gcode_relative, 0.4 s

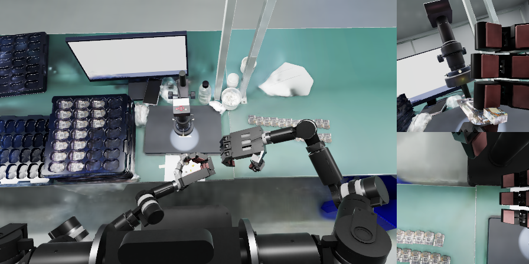R 361 -276 233, -79 30 -54, 62 45 -65, 74, tips -31 89 163, -12 167 191, -17 191 168, -15 210 139. L 435 -37 152, 56 -5 -83, -55 73 -41, 0, tips -14 -101 156, -23 -89 112, -29 -107 89, -29 -126 65. Camera 60 -48 1466, 34 -2 -94, -4 -100 1

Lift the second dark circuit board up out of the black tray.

T2 G91 G1 X-10.0 Y-12.1 Z-46.1 A22.0 B-2.2 C-9.5 S0.0
